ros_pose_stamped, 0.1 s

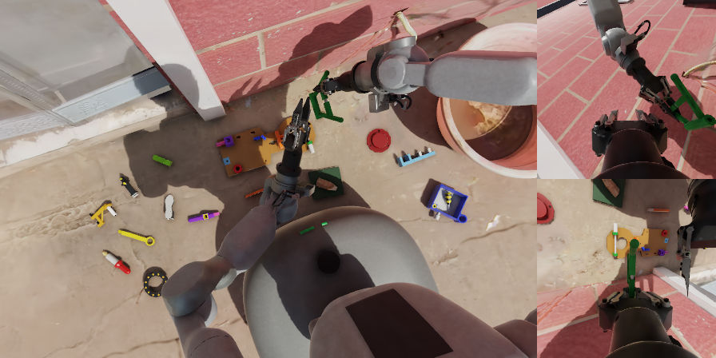R 556 -123 247, 29 38 -88, -4 92 38, 12. L 504 -56 353, 77 -44 47, 17 -57 -81, 41. Camera 312 99 1142, 5 -2 -100, -32 -95 0
right_pose: {position: {x: 0.5556, y: -0.1234, z: 0.2474}, orientation: {x: 0.010, y: 0.969, z: 0.196, w: 0.148}}
right_gripper: {position: 0.0120}
left_pose: {position: {x: 0.5045, y: -0.0562, z: 0.3535}, orientation: {x: -0.345, y: 0.382, z: -0.815, w: 0.266}}
left_gripper: {position: 0.0407}

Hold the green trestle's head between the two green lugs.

right_pose: {position: {x: 0.5489, y: -0.1192, z: 0.2186}, orientation: {x: 0.006, y: 0.975, z: 0.169, w: 0.143}}
right_gripper: {position: 0.0000}
left_pose: {position: {x: 0.5046, y: -0.0562, z: 0.3536}, orientation: {x: -0.346, y: 0.382, z: -0.815, w: 0.265}}
left_gripper: {position: 0.0405}
